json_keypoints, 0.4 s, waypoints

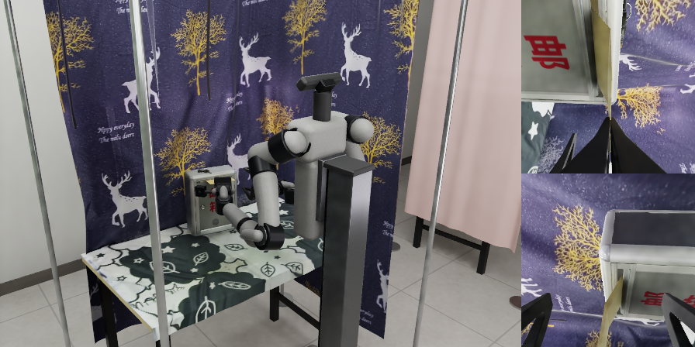R 424 -19 268, 98 17 11, 11 2 -99, 89. L 421 100 278, 83 -56 -6, 6 -2 100, 1. Camera -1025 1100 959, 72 -60 -34, -64 -77 0
{"right": {"points": [306.8, -39.5, 254.3, 418.3, -20.1, 321.9, 430.2, -18.0, 213.2]}, "left": {"points": [321.1, 167.3, 285.1, 421.1, 100.2, 288.7, 420.0, 100.6, 268.2]}}

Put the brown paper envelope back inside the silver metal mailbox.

{"right": {"points": [306.8, -39.7, 254.2, 418.4, -20.3, 321.8, 430.2, -18.1, 213.0]}, "left": {"points": [330.0, 165.2, 282.2, 430.0, 98.1, 284.8, 428.7, 98.4, 264.8]}}
